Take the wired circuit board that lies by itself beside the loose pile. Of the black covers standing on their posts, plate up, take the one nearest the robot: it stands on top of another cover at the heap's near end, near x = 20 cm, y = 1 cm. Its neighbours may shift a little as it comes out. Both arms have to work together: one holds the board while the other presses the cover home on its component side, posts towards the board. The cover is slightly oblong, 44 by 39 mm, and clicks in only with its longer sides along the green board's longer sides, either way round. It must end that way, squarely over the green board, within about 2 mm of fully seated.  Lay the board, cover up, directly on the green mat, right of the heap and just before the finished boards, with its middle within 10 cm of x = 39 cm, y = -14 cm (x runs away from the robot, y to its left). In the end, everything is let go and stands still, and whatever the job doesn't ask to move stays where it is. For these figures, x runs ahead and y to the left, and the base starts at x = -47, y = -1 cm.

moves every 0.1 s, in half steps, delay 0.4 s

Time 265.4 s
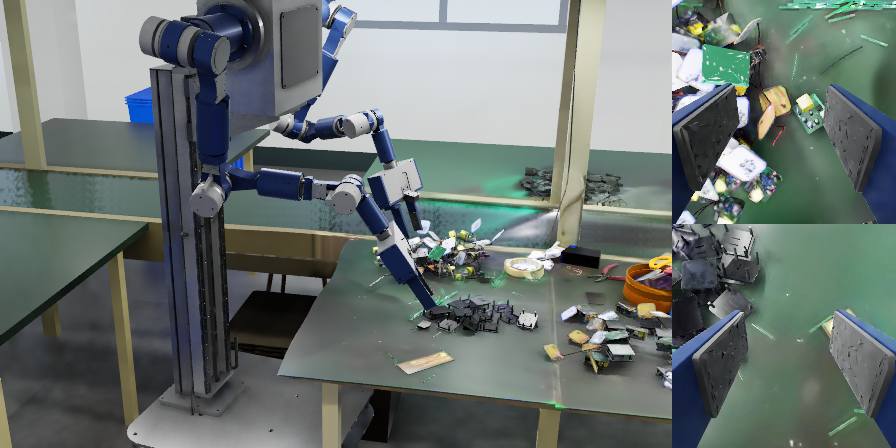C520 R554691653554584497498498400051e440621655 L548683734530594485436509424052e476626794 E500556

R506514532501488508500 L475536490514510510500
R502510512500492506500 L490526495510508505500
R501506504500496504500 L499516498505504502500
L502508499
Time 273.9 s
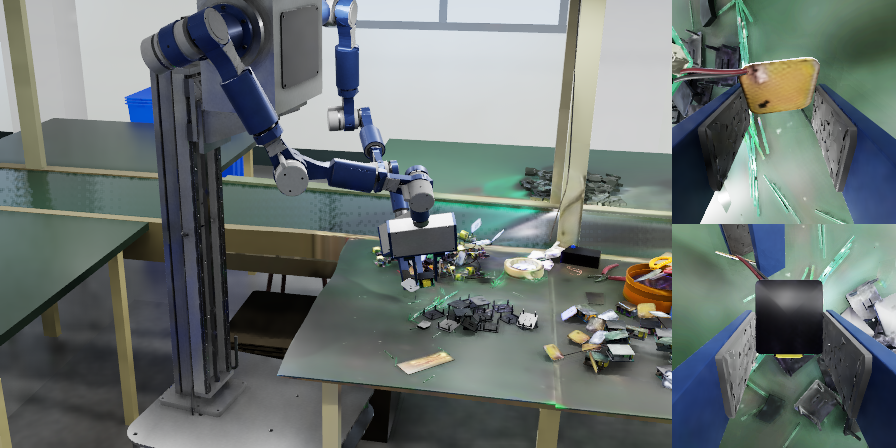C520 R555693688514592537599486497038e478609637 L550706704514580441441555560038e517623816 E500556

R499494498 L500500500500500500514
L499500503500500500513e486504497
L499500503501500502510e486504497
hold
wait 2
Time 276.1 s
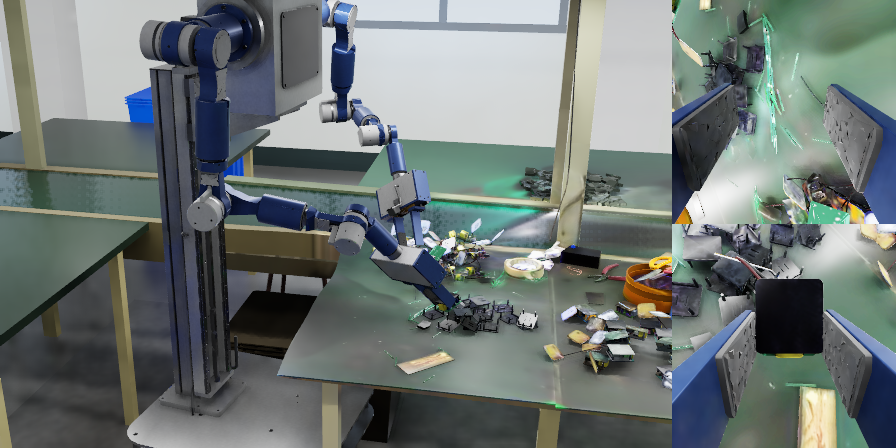C520 R563690647567572521549479415038e441626634 L549685718514579440442556560052e511620831 E500556

R553542481514546486490
R536544487508526493490
R520536490503512497490 Le488504496
R508526493 Le485504495
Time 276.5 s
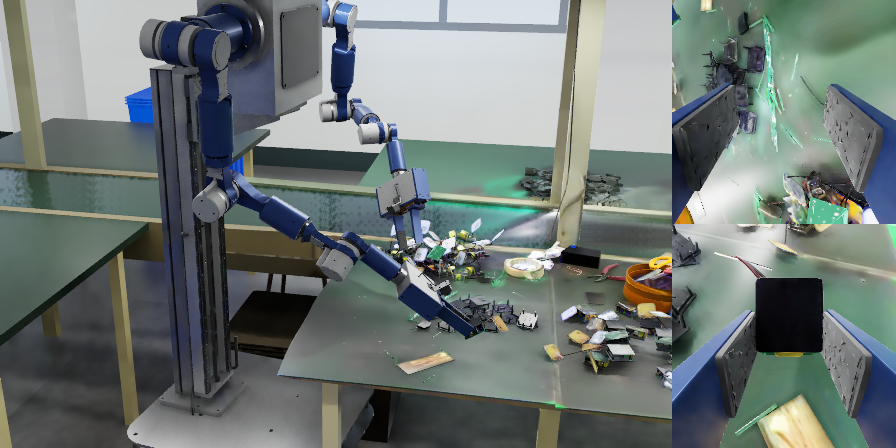C520 R574698632580559489492493401038e446623645 L549684718513579440442555560052e511620831 E500556

R503516497
R503508497
hold
hold
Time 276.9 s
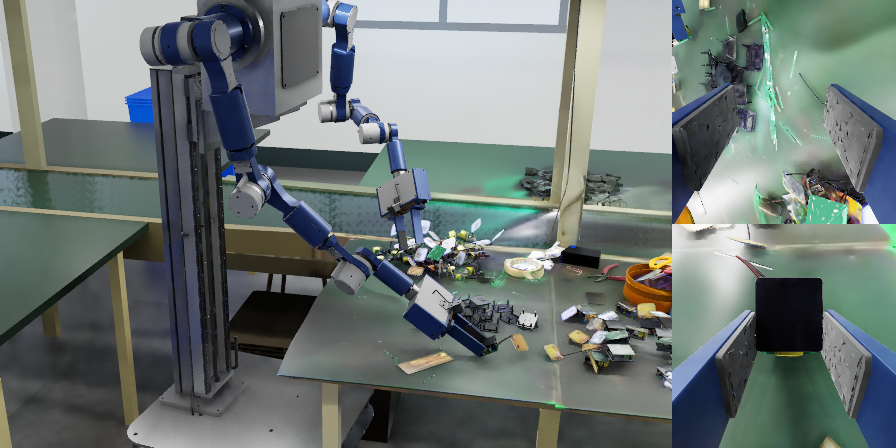C520 R580707630579557478474500404038e461619640 L549684719513579440443555561052e510620831 E500556

hold
hold
hold
R501502502
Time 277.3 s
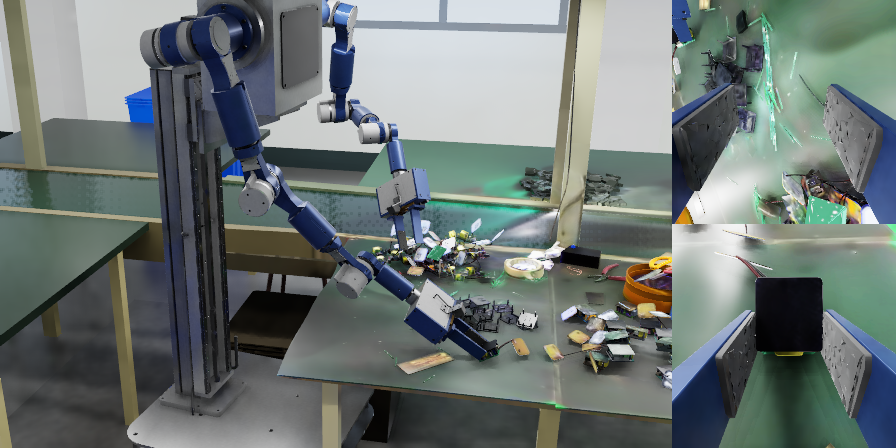C520 R581709629580556478474500403038e465618637 L549684719513579440443555560052e510620831 E500556

R500504500
R500506500
R500500500
R500500500
hold
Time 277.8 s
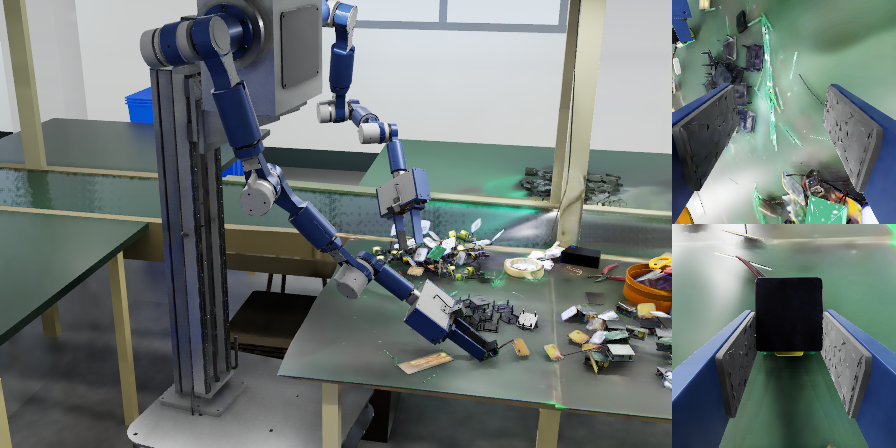C520 R581709629580556478474500404038e466617636 L549684719513579440443555560052e509621831 E500556

R498500501
hold
R498500501500500500514
R500498500500500500513
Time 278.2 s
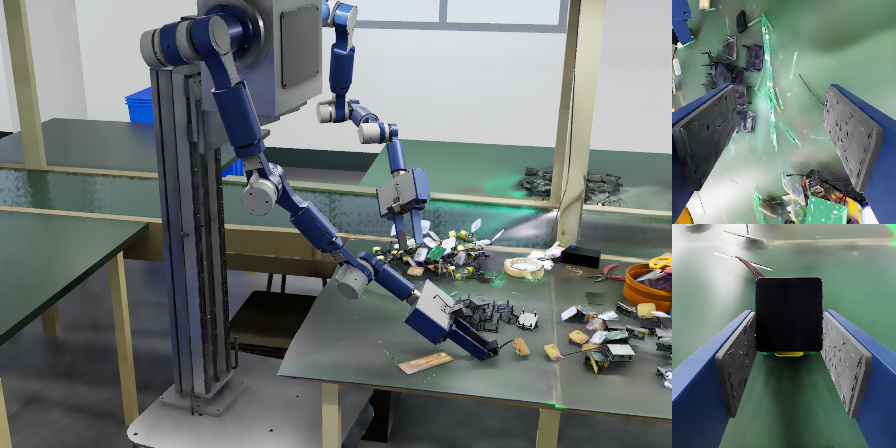C520 R581709629580556478474500403038e466617636 L549684719513579440443555561052e509621831 E500556

R500500500500500500509
hold
hold
hold
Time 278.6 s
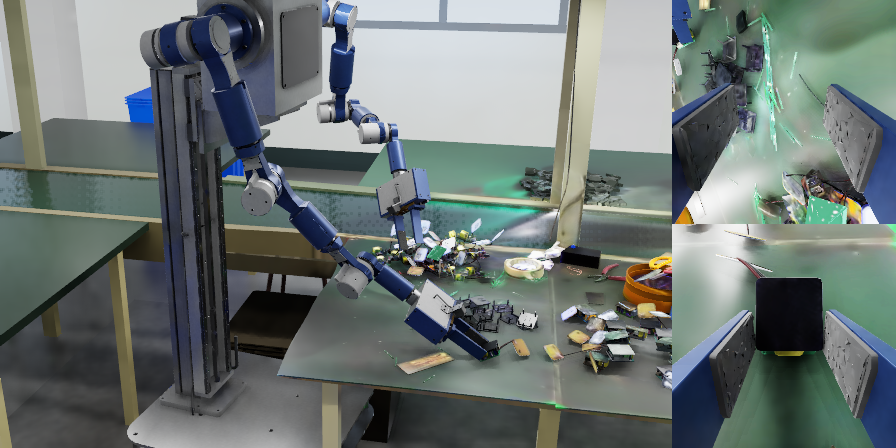C520 R581709630580556478474499403047e466617636 L549684719513579440443555561052e509621831 E500556

R491488503
R481476505
R464462511
R456444514
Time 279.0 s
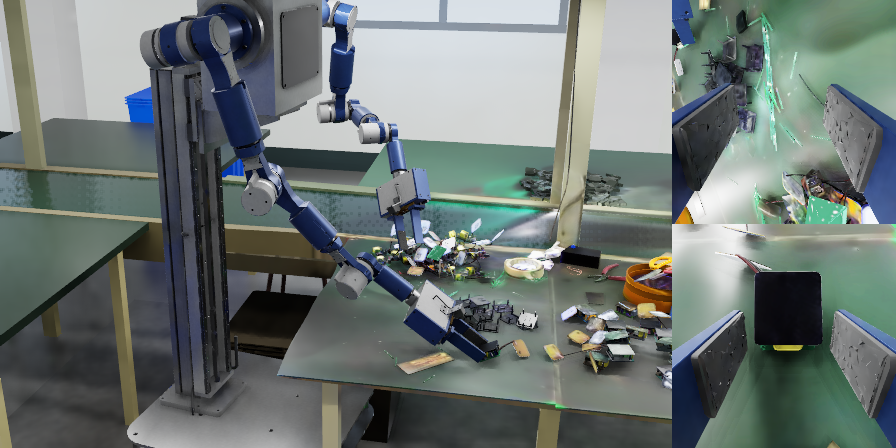C520 R581710629580557478474500403051e465618637 L549684719513579440443555561052e509621831 E500556

R454438513
R457434512
R467446510
R476458509
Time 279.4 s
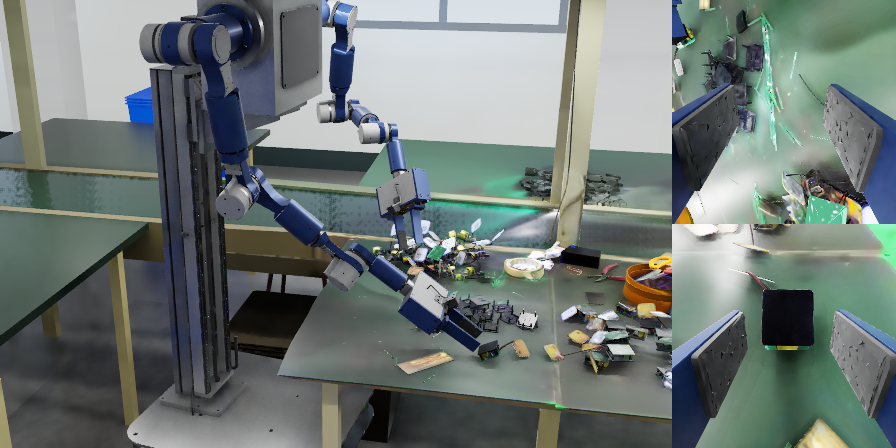C520 R576702631580556479475498403051e453621646 L549684719513579440443555560052e509621831 E500556

R489478506
R497496503
hold
hold
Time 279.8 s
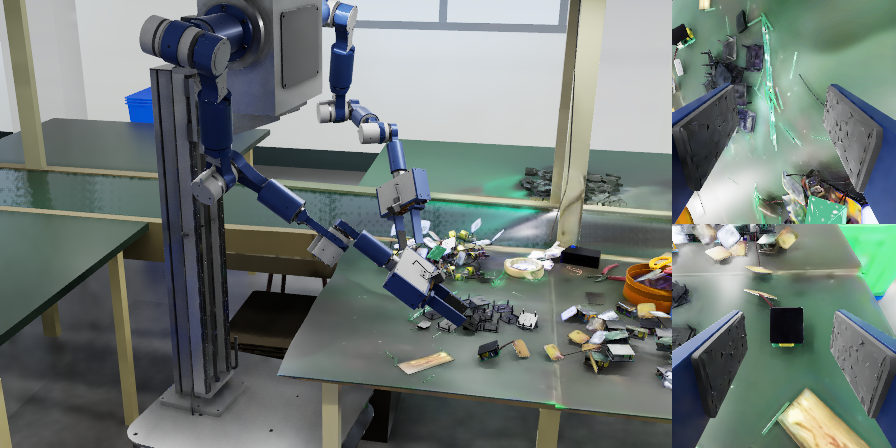C520 R569689633580556479474500403051e442618664 L549684719513579440443555560052e509621831 E500556

hold
hold
hold
hold
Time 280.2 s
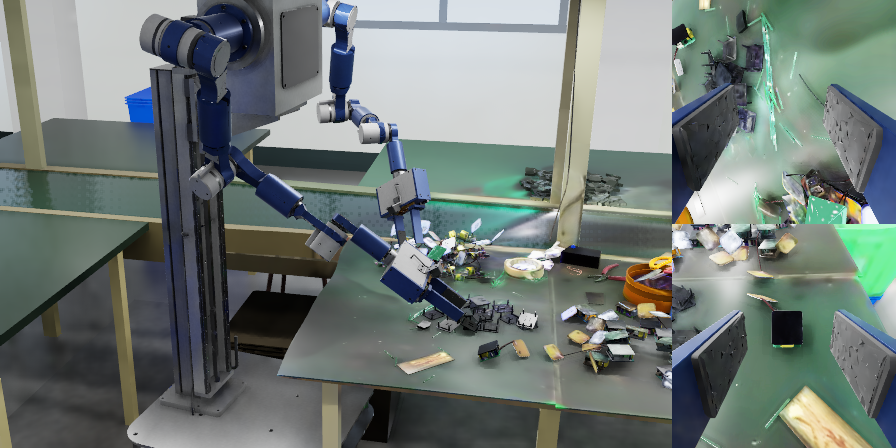C520 R568687633580556478474500403051e441616667 L549684719513579440443555561052e509621831 E500556

hold
hold
hold
hold
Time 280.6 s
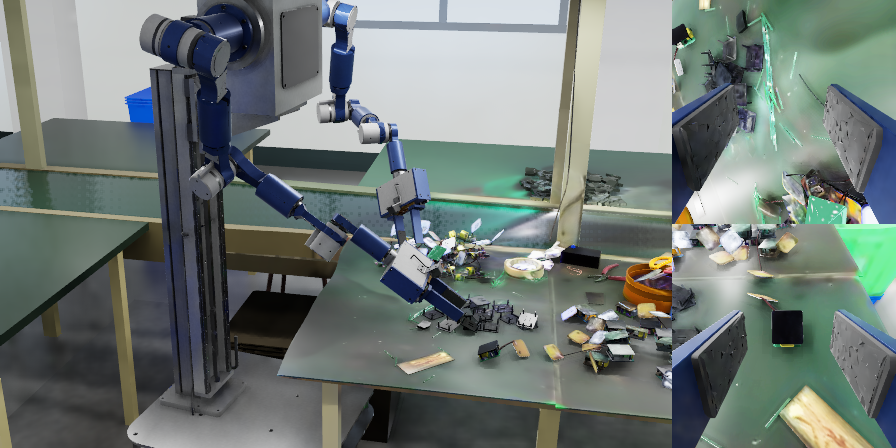C520 R568687633580556478474500403051e441616667 L549684719513579440443555561052e509621831 E500556

hold
hold
hold
hold
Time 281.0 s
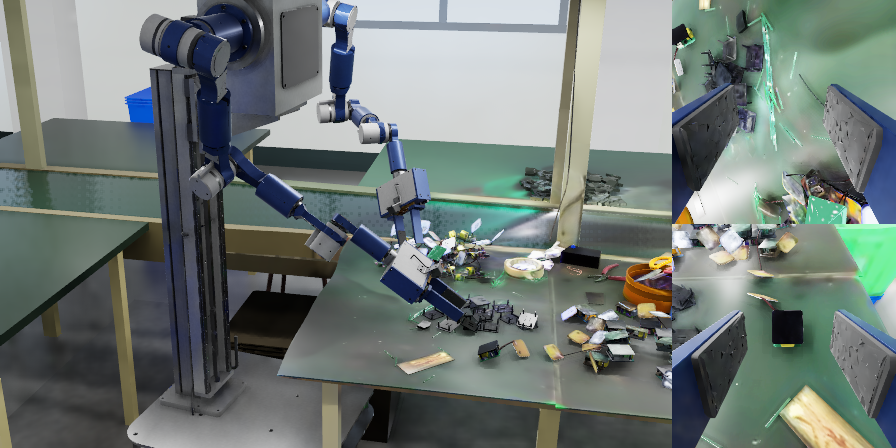C520 R568687633580556478474500403051e441616667 L549684719513579440443555561052e509621831 E500556

done
